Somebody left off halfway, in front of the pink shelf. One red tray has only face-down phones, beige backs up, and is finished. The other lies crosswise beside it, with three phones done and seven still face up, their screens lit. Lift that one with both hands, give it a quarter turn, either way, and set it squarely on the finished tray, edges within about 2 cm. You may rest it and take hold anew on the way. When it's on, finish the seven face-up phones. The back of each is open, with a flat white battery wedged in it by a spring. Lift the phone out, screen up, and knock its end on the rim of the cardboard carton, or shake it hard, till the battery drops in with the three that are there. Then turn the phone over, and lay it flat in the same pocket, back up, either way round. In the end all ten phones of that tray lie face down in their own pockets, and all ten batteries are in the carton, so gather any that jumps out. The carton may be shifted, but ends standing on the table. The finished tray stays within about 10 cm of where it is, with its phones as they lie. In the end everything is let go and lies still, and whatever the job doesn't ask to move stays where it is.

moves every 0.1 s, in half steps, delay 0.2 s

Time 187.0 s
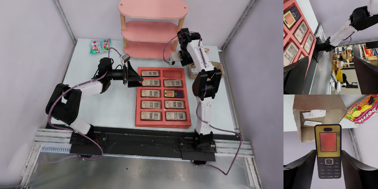C562 R587696418538589527478480596049 L503679365600506504507403477086

R500492498
R500492498
R500492498
R500492498
R500492498
R500492498
R500492498
R500492498
R500492498
R500494498
hold
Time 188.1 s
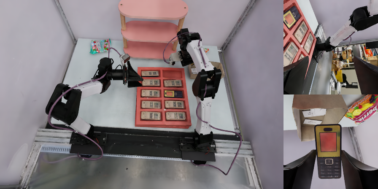C562 R587696418539588527479480596049 L502680365600506505507403477086

hold
hold
R498504500
R498504500
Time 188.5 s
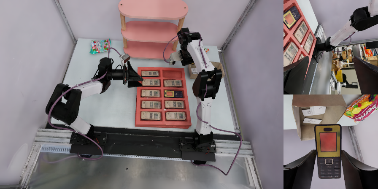C562 R587695418538588527479480596049 L502680365600506505507403477086

R496508502497502510490
R494512502495504518490
R494542502495504518490
R494574504495502512490
R502610500492502506490
R504612504
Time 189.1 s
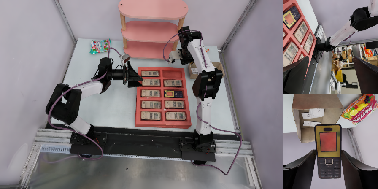C562 R585698417533591527480479596049 L502680365600506505507403477086

R505530516508504500490
R505458524516504493490
R505428520511506487490
R507466514507504486490
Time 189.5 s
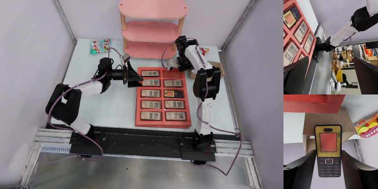C562 R585709416533591523481482597049 L502680365600506505507403477086

R512526503501504486490
R510592491491502488490
R504548496494502492490
R501472512504500494490
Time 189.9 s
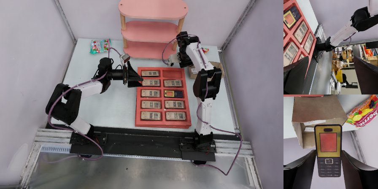C562 R587708416537589525482481597049 L502680365600506505507403477086

R501434510
R502432508
R498446494504492506490
R495470478507484512490
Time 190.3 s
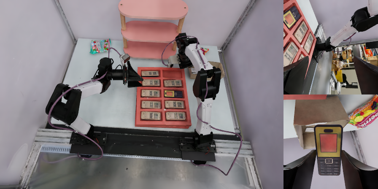C562 R586699419537587531482474595049 L502680365600506505507403477086

R484472465515474519490
R470450472530468528490
R459438482542466532490
R454446493544464534490
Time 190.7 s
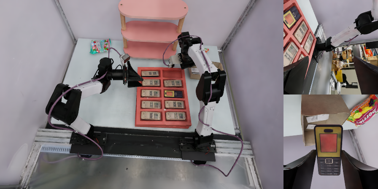C562 R584696411529589535477471593049 L502680365600506505507403477086

R452464495542464534490
R452474495540464534490
R450474495540464534490
R448468493542464534490
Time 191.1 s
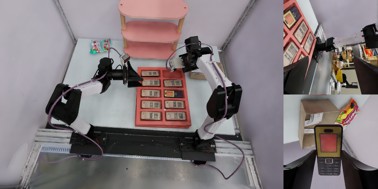C562 R579689403510584554470451582049 L502680365600506505507403477086

R446462493544464536490 L517496511496500500500
R443462491546462536490 L531494522494500498500
R443462491546462536490 L552488539490500497500
R441462489546462534490 L569472554490498495500
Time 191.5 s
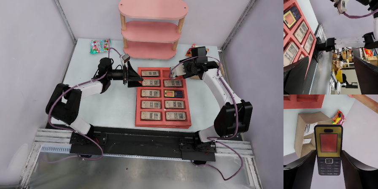C562 R574686396489574567469434568049 L503681366600507504508403479086

R437458489546462534490 L581456558493498490500
R437456487546462534490 L583448560493496490500
R437454485546460536490 L581450560493494488500
R437454483546460536490 L581452560491494488500
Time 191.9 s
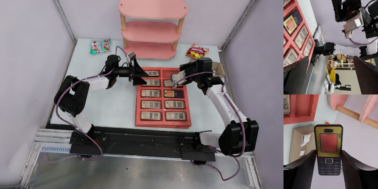C562 R567684389469558575472419551049 L513681374600508503508401488086

R437452479546460536490 L581454558489494489500
R435452475546462536490 L583454558489496489500
R434450474546462538490 L575452552491496490500
R436448471548462537490 L567454546493496490500
